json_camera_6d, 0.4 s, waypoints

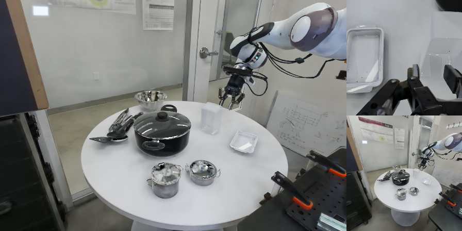R 260 -44 978, -44 87 -20, -82 -30 49, 37. Camera 518, 3 -89 -45
{"arm": {"position": [0.260, -0.044, 0.978], "rotation": [-0.368, -0.379, -0.849, -0.818, -0.303, 0.490], "gripper": 0.037}}

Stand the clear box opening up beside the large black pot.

{"arm": {"position": [0.261, -0.030, 0.986], "rotation": [-0.404, -0.377, -0.833, -0.807, -0.282, 0.519], "gripper": 0.037}}
